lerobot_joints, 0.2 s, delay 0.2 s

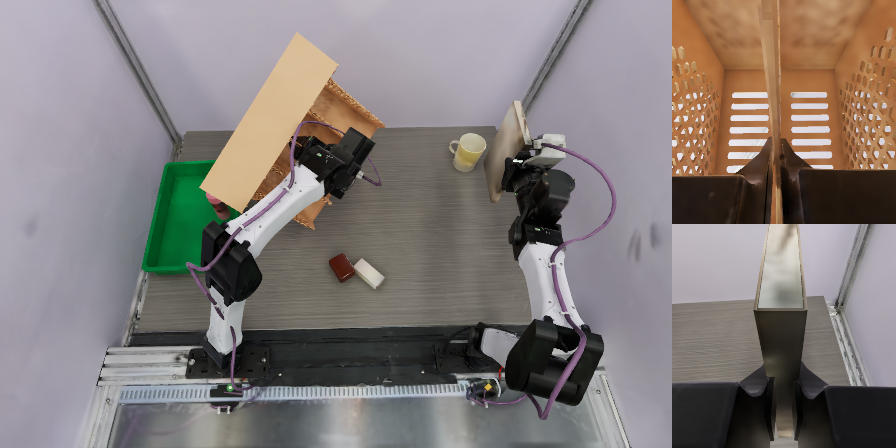R joints -16 64 46 15 -11 -1, 389 -383 294, 99 -9 -5, -9 -100 1, 10. L joints -43 113 114 -58 -60 91, 434 129 323, 78 46 -42, -62 58 -53, 2. Camera -168 37 972, 50 0 -86, -2 -100 -1
{"right_j1.pos": -16.2, "right_j2.pos": 64.5, "right_j3.pos": 46.2, "right_j4.pos": 14.8, "right_j5.pos": -10.9, "right_j6.pos": -0.9, "right_grip.pos": 11, "left_j1.pos": -42.9, "left_j2.pos": 113.3, "left_j3.pos": 113.9, "left_j4.pos": -57.6, "left_j5.pos": -60.4, "left_j6.pos": 91.5, "left_grip.pos": 2}

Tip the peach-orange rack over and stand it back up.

{"right_j1.pos": -16.2, "right_j2.pos": 64.5, "right_j3.pos": 46.2, "right_j4.pos": 14.8, "right_j5.pos": -10.9, "right_j6.pos": -0.9, "right_grip.pos": 0, "left_j1.pos": -43.1, "left_j2.pos": 114.4, "left_j3.pos": 121.9, "left_j4.pos": -54.6, "left_j5.pos": -52.6, "left_j6.pos": 77.4, "left_grip.pos": 0}
